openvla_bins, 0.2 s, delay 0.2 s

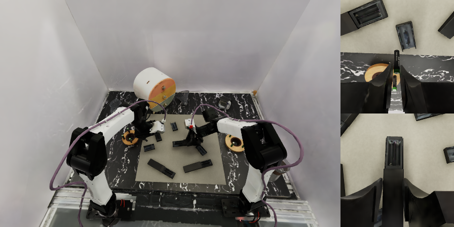R 98 157 839, -84 41 37, -8 -75 65, 34. L -144 133 825, 30 60 75, 1 78 -63, 10. Camera 817, -3 -62 -78

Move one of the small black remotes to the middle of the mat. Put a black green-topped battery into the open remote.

120 144 127 128 130 131 52 142 137 123 129 151 111 0
